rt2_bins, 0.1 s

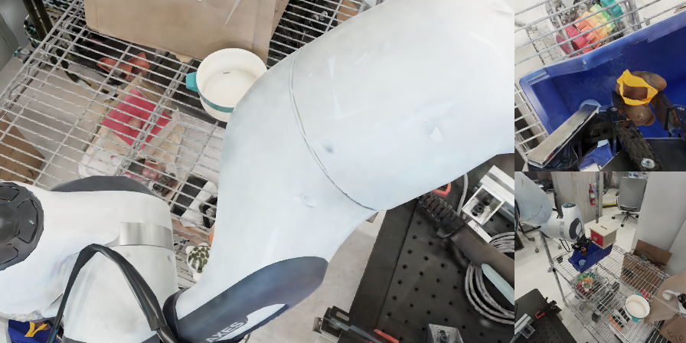R 689 313 127, 22 4 -97, 92 -33 20, 37. Camera 371 351 848, 20 -41 -89, -90 -45 0

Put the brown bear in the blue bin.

0 128 128 128 128 128 128 255
